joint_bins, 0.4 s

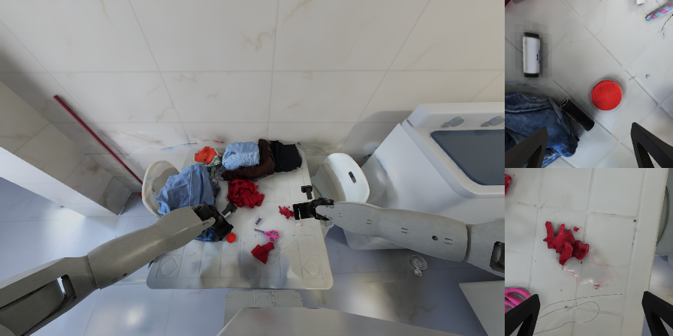R joints -47 -52 91 103 -105 -20 -48, 483 -177 155, 37 6 -93, 14 -99 -1, 89. L joints 26 54 -68 -99 53 54 -1, 419 205 105, 9 -19 -98, -70 -71 7, 74. Torso joints -135. Base. Camera 161 61 930, 59 1 -81, 0 -100 -1

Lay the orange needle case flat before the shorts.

128 128 128 128 128 128 128 255 147 124 97 128 129 128 115 210 128 128 128 128
